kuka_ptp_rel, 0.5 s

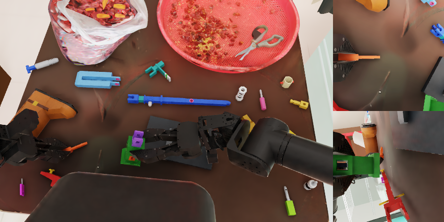R joints -55 -52 89 -105 122 0 -33, 314 58 112, -13 96 -25, -98 -8 21, 34. L joints 64 79 38 -128 41 33 -29, 314 288 19, 25 -43 -87, -86 -50 1, 13. Camera 73 -45 819, 45 4 -89, 9 -100 0

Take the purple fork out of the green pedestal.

R: GRIP(21.8)
L: PTP_REL {A1 1.51, A2 -9.25, A3 7.34, A4 -3.10, A5 -6.43, A6 0.80, A7 -11.69}
L: GRIP(45.9)
